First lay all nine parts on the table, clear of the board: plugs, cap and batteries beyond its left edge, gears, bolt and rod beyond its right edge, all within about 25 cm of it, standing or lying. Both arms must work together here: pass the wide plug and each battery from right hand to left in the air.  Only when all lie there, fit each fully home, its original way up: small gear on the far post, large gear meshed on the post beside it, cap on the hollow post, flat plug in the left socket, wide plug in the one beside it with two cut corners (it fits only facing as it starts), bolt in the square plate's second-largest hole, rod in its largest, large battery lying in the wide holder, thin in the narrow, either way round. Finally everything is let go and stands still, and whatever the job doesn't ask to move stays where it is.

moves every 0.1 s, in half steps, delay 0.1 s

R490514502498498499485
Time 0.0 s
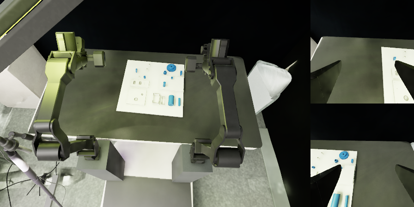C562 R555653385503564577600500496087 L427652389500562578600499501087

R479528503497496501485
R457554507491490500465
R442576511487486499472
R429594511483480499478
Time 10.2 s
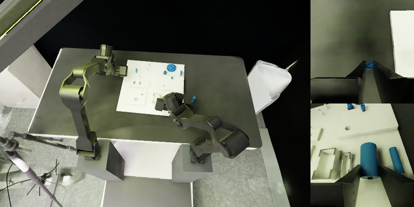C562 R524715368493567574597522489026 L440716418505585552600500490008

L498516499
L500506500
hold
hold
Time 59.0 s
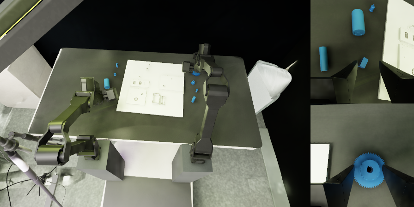C562 R565717425505585552599501490043 L437710373517578560593466518035

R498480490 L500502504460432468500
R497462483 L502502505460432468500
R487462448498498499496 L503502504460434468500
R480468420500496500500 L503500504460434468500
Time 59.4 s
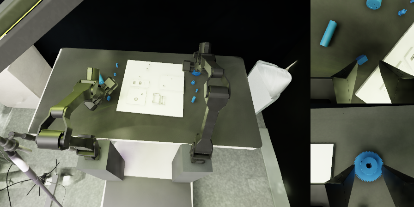C562 R564712422504585552599501490041 L438710373511590542564462567035

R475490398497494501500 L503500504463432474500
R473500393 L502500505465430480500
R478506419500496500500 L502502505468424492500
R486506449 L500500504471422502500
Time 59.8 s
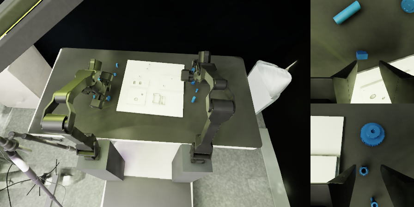C562 R559709403503586551600501493038 L439710374510597522518476595035

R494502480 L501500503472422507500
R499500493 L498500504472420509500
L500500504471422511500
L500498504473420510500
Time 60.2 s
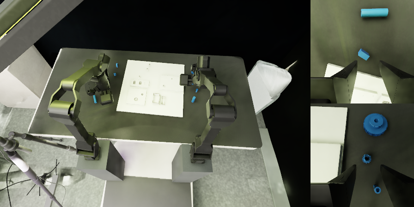C562 R558709399502585552600501494038 L440710376497600504466495594035

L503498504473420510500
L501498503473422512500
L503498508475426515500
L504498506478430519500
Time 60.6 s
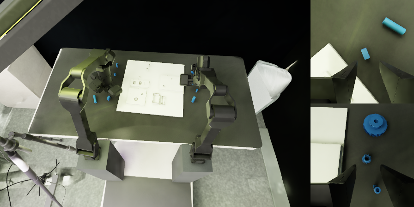C562 R558709399502585552600501494038 L441710378492598481422505562035

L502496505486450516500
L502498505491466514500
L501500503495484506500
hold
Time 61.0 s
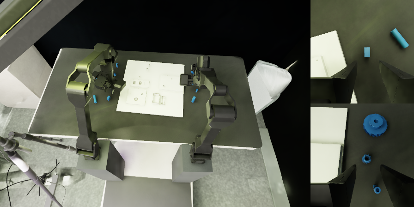C562 R558709399502585552600501494038 L441710380490595469406501534035

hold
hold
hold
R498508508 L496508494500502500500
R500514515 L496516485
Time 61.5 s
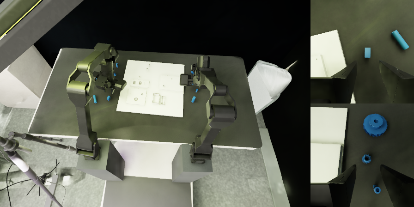C562 R558709399502585552600501494038 L441710379489594469405500533035

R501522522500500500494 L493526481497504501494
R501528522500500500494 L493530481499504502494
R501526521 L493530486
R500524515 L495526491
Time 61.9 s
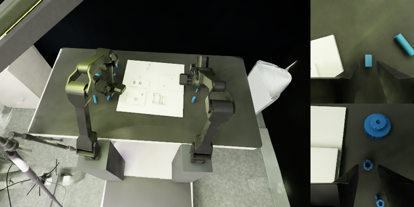C562 R558714403502585552600501494032 L440715376488594468406500535029

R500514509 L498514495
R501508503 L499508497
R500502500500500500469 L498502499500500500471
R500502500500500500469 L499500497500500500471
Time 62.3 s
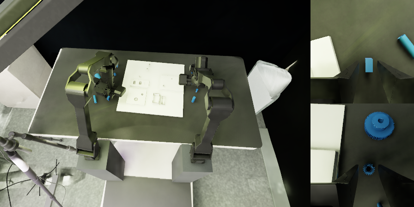C562 R558716404502585552600501494024 L439718375488594468406500535022

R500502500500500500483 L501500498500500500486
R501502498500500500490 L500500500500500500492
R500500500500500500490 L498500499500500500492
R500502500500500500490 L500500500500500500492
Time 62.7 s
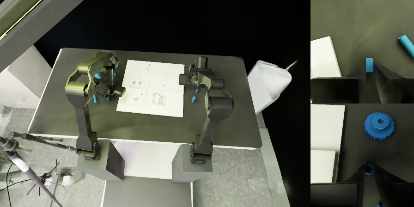C562 R558716404502585552600501494011 L439718375488594468406500535008

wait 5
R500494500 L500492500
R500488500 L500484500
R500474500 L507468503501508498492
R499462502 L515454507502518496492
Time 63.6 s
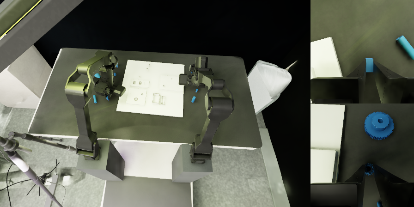C562 R558715404502585552600501494011 L440716375488594468406500535008

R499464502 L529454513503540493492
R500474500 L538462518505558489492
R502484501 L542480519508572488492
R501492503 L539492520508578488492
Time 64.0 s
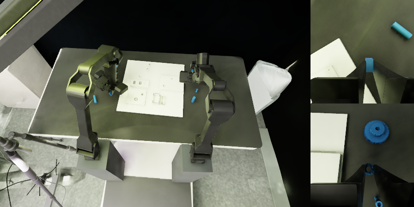C562 R558710404502585552600501494011 L446708377485596475422504562008

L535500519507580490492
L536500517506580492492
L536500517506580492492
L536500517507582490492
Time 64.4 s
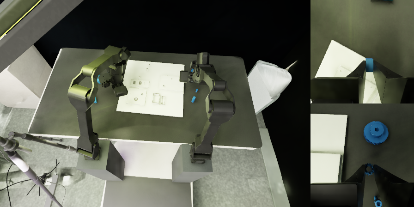C562 R558709404502585552600501494011 L453707380483598489466505594008

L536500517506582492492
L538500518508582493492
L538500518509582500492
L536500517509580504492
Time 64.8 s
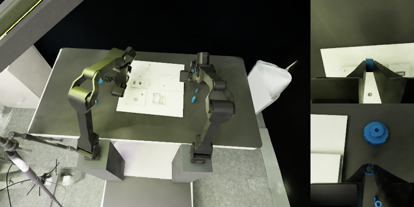C562 R558709404502585552600501494011 L460707383487599502523501597008

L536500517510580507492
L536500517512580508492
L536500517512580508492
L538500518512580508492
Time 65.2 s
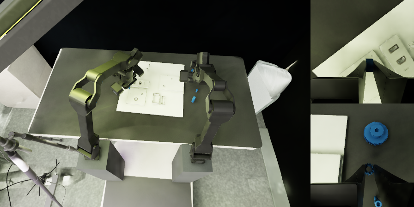C562 R558709404502585552600501494011 L466708386489598516572496570008

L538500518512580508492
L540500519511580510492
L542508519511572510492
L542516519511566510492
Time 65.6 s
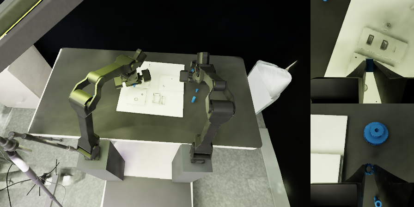C562 R558709404502585552600501494011 L473708390498596528598496521008

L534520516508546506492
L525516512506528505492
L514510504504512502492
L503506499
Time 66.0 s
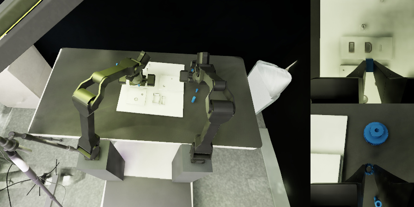C562 R558709404502585552600501494011 L478711393503594533600499492008

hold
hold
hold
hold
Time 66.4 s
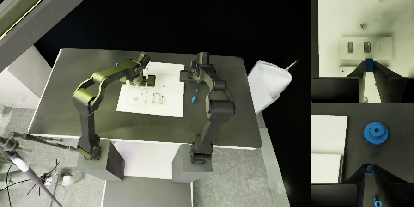C562 R558709404502585552600501494011 L478712393503594533600500491008

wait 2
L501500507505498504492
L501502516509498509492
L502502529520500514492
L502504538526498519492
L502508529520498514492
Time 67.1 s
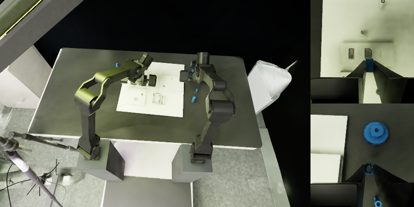C562 R558709404502585552600501494011 L479712397497591542599507492008

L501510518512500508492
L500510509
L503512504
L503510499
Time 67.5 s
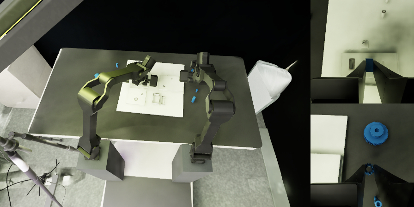C562 R558709404502585552600501494011 L479714400492587549599513493008

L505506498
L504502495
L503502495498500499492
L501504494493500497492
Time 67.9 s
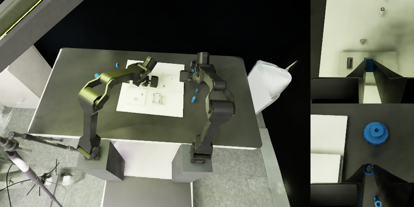C562 R558709404502585552600501494011 L480715400492587549599513492008

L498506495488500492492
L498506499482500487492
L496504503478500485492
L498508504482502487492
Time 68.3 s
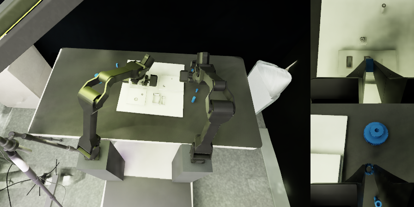C562 R558709404502585552600501494011 L479715400497591542600506492008

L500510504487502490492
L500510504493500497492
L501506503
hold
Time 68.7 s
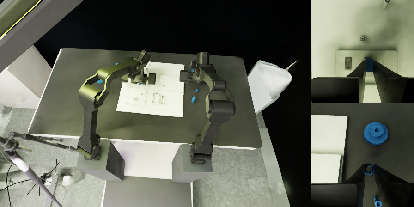C562 R558709404502585552600501494010 L479717400503594533600500492008

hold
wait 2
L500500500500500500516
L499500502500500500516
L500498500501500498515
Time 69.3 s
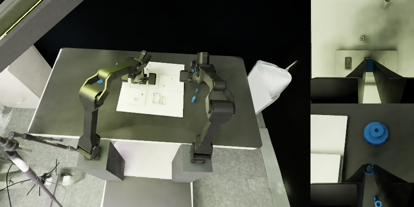C562 R558709404502585552600501494010 L479717400503594533600500492018

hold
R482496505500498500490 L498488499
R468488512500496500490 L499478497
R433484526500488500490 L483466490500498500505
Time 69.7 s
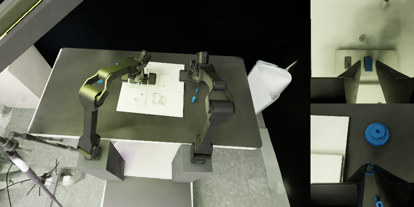C562 R556708405502585553600501495010 L479716400503594533600500491024

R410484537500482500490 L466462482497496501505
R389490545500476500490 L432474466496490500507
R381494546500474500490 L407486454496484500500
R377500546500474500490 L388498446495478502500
